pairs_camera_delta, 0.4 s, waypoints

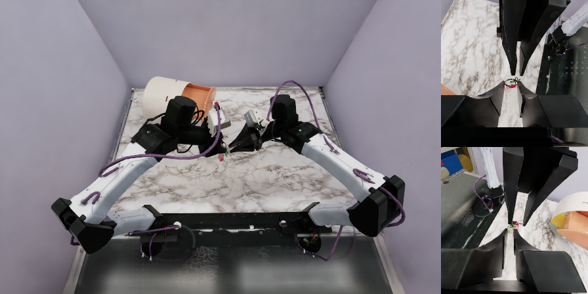R 40 -1 648, -95 31 -1, -29 -89 36, 15. L 5 -7 648, 85 6 52, 26 80 -54, 29. Camera 852, 0 -49 -87

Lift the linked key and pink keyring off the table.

R: position x=-10 y=-4 z=-3 rotation rx=+2.8 ry=-0.4 rz=+1.4 grip=-6 | L: grip=-14
